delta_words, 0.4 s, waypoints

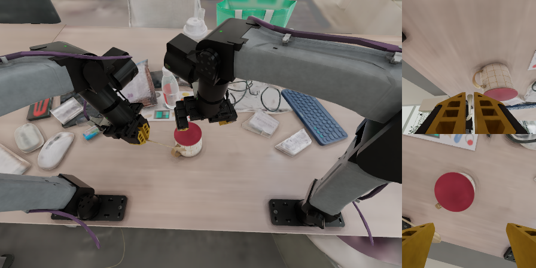R 8 406 270, -11 99 9, 97 9 23, 92. L -159 438 241, 33 93 -14, 30 4 95, 6. Camera 566, 1 86 50, 100 -1 0

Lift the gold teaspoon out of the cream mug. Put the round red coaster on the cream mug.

R left 4 up 6 away 8 tipaway 2 ccw 1 tipleft 3 open 1 L right 29 down 7 away 43 tipaway 2 ccw 3 tipright 1 close 6
